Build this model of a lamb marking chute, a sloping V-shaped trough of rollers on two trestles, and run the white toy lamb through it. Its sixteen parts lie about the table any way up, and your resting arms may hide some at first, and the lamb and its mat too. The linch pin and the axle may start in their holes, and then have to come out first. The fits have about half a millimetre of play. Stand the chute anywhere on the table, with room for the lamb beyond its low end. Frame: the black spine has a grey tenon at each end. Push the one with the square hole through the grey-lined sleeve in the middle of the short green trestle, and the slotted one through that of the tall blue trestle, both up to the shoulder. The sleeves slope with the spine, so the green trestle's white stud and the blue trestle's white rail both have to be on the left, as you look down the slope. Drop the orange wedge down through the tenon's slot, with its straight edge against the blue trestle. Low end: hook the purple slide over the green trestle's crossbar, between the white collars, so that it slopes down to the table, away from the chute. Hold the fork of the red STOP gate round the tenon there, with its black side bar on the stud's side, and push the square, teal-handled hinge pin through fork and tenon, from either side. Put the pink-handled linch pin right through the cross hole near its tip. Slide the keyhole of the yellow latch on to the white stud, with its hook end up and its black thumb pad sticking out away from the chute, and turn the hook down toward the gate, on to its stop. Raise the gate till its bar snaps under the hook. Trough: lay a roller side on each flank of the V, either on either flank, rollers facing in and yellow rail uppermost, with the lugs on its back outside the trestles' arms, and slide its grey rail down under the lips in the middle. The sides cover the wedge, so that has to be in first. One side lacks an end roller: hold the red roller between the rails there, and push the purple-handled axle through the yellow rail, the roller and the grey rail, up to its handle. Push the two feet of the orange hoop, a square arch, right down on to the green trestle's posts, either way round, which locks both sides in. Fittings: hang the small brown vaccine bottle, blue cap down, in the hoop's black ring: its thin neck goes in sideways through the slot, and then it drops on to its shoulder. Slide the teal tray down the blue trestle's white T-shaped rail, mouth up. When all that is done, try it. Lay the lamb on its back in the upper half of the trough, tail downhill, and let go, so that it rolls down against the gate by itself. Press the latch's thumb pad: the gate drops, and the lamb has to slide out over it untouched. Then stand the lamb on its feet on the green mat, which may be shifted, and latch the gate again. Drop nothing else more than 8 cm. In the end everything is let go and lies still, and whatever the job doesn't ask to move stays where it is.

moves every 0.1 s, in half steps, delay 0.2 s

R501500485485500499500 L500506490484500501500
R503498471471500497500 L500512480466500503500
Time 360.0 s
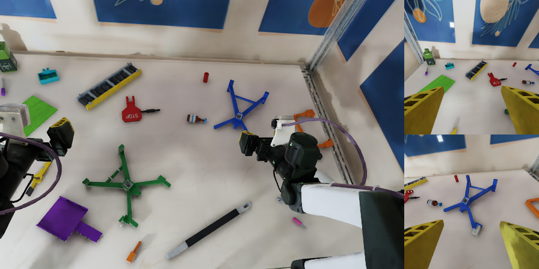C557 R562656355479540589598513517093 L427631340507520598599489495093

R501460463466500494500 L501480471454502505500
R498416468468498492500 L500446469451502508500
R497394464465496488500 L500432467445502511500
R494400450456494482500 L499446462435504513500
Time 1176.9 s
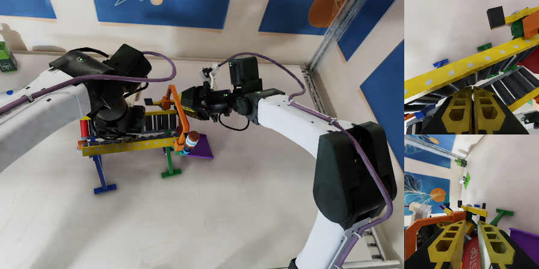C557 R501638359410541514543589516018 L475638336510597523599490497000

R499510496 L501508496
R496494499 L501508496
R494472501505496505500 L501508496
R494472501505496505500 L501508496
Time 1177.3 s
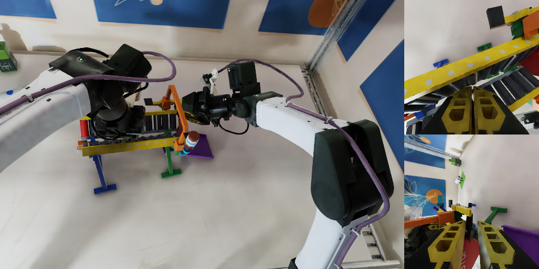C557 R502643358411544514546588511018 L475638336510597523599490497000

R494472501505496505500 L501508496
R501478504505496505500 L501508496
R510484508505496505500 L501508496
R521486512505496505500 L501508496
R530486517505498505500 L501508496
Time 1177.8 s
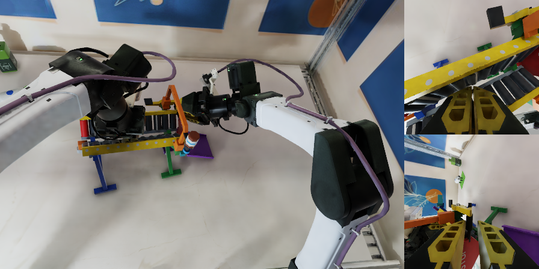C557 R502643358411544513546588511018 L475638336510597523599490497000

R541484521505498505500 L501496496
R550482525505500505500 L501484496
R554480526505500503500 L502466498
R549480521505500503500 L504452497
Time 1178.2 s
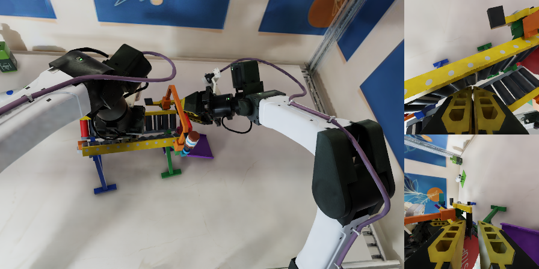C557 R506642359411543512545589512018 L475638336510597523599490497000

R538478515507498505500 L504442497
R525480512507496505500 L504442497
R518480511507496505500 L502434498507502495500
R515478513507498505500 L504434499507502495500
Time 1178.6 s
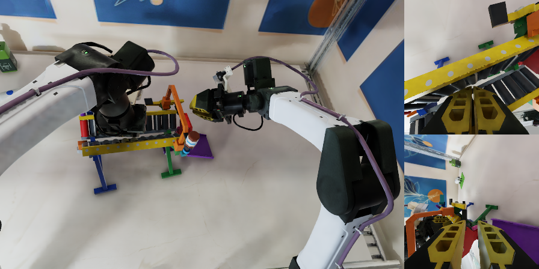C557 R512641360411544512545589511018 L475637336508598519600493497000

R515478513507498505500 L505434503509502494500
R515480515507500505500 L507436503509502494500
R515480515507500505500 L504440501509502494500
R515480515507500505500 L504440501509502494500
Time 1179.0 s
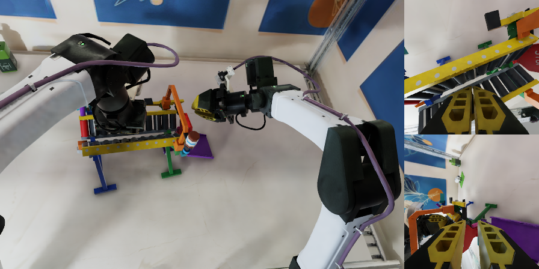C557 R513641360411544511545588511018 L475633336508598518600493497000

R515478515507500505500 L504440501509502494500
R513478516509500506500 L504446501509502494500
R511478516509500506500 L504452501509502494500
R509478515509500506500 L504456501509502494500
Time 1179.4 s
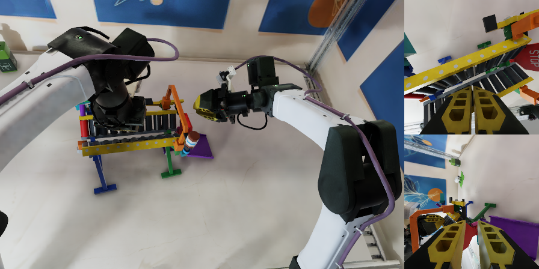C557 R513641360411544511546588511018 L475631336507598518600493497000

R509480515509500504500 L505456503509502494500
R509480515509500504500 L505456505511502494500
R509480515507500505500 L505462503511502494500
R504484511507500505500 L502474500507502497500
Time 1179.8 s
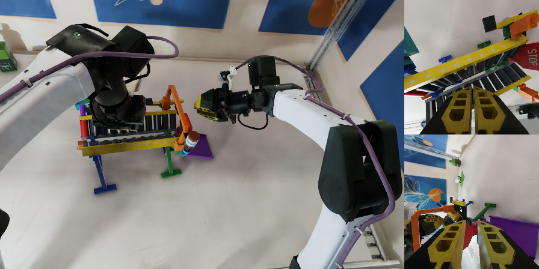C557 R514640360411544512545589511018 L475629336508598519600492497000

R501490506 L500478498506502497500
R498496502 L500480498506502497500
R499496504 L500480498506502497500
R499498504 L500484498
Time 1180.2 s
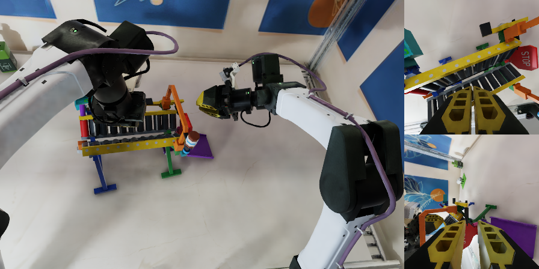C557 R515638361410542512543589513018 L475628336509598520600492497000

L500488500
L502496500
hold
hold
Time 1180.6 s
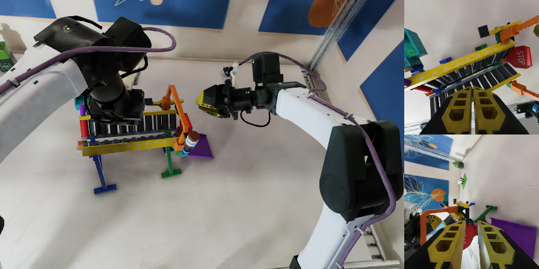C557 R515638362410541513543589514018 L475625336510597522599491496000

hold
hold
R507502493499500496540 L489476496500500502540
R514502487499502494540 L474448491500502502540
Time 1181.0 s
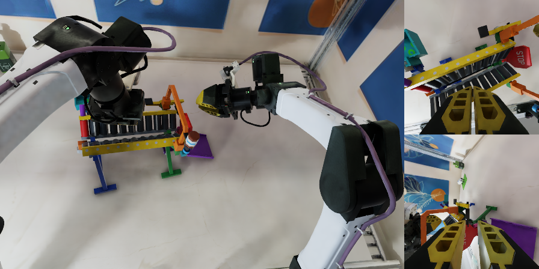C557 R515638362410541513543589514018 L475625336510597522599491496000

R523502481500504492533 L459428500512502498540
R532500474498506490513 L447430508520502496531
R535498469498506490507 L441448511520500496522
R538490464500508490500 L433458511523498493507
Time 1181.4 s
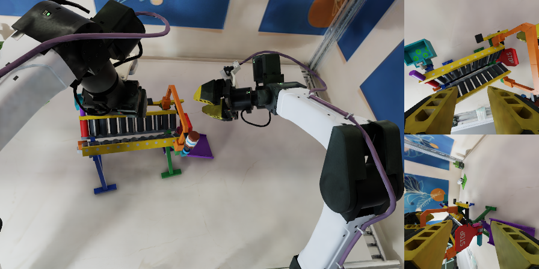C557 R517639361410542514544589515069 L470613336513595530599488494066

R539488462502508487500 L427472512525500493500
R536492463500508488500 L440484518523500493500
R536494465498508488500 L439486522527498493500
R537498460498508488500 L439492520527498491500
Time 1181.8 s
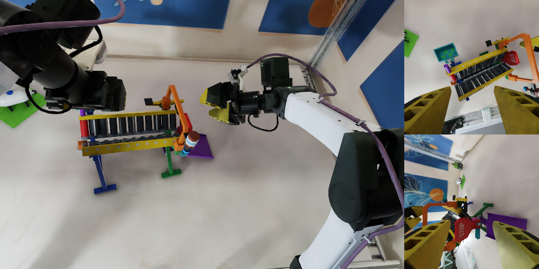C557 R521637359411543517546587516070 L459608334514592537599487495069

R536500463496508489500 L440500518523498492500
R534498463498508488500 L443496521523498493500
R530496466498506488500 L454496523523500493500
R530500464496506489500 L459502522519500494500
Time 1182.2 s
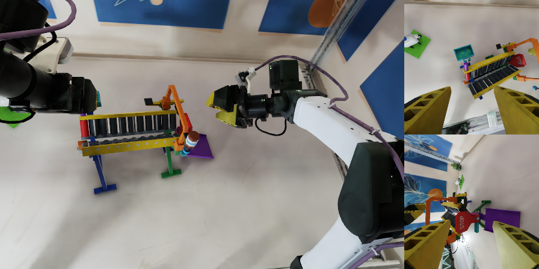C557 R524635356413545520548586516070 L448607333516587546599484496069

R526500468496506489500 L468502523517500495500
R523502469494506491500 L476500521515500495500
R519504472494506491500 L479502520513500495500
R519504472495506493500 L479504520511498496500
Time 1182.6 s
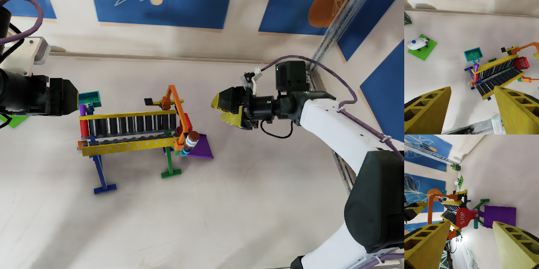C557 R527634354414547521550585517070 L442607332517584551598483496069

R519504474495504493500 L481504520512498498500
R518502476495504493500 L481504520512498498500
R516500477497504493500 L481502518512498498500
R515498475497504493500 L481502518511498496500
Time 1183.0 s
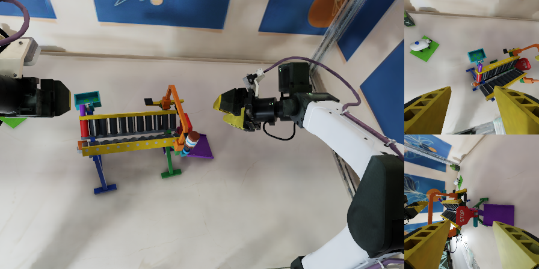C557 R528634353415547522551585516070 L439608332517583553598482496069

R516498477497504493500 L485502519509498496500
R514502477495504493500 L492502520507500497500
R512506479495504493500 L496502521506500499500
R510506478495504493500 L498502519506500499500
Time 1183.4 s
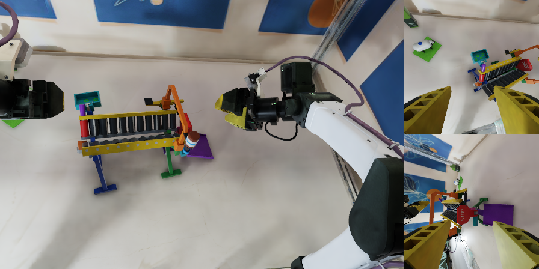C557 R529633352415547523551584517070 L436608332517582555598481497069

R510506480495504493500 L498504519506500499500
R510506480495504493500 L496504519506498499500
R509504484495504495500 L497504517
R506504489 L498502513
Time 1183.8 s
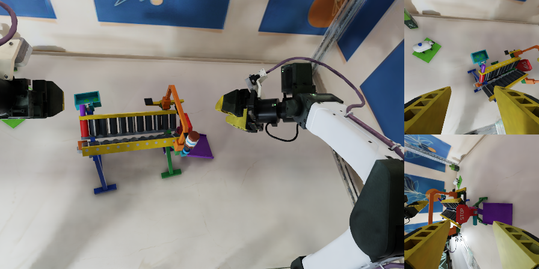C557 R530633351416549523552584516070 L436608333518581556598481496069

R503506493 L500502508
R502504498 L499504504
L498506502
L500504500
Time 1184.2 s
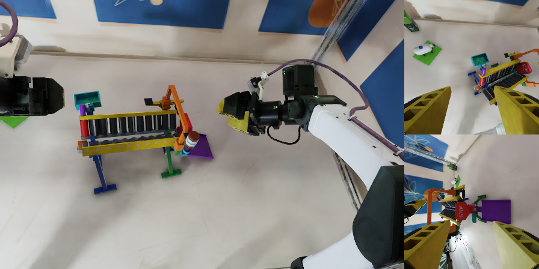C557 R530634350417551523554583514070 L436607334518580558598481496069

hold
hold
hold
hold
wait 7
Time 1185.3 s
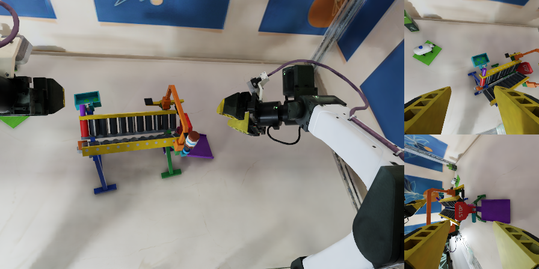C557 R530634350417551523554583513070 L436608334517580558598481496069

hold
hold
hold
hold
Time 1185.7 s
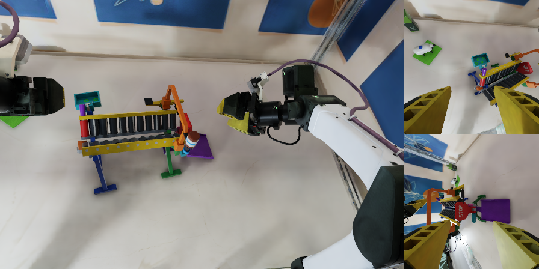C557 R530634350417551523554583513070 L436608334517580558598481497069

hold
hold
hold
hold
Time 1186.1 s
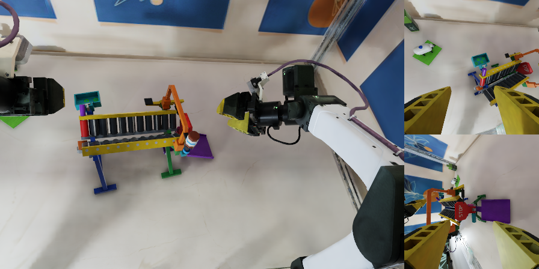C557 R530634350417551523554583513070 L436608334517580558598481497069

done
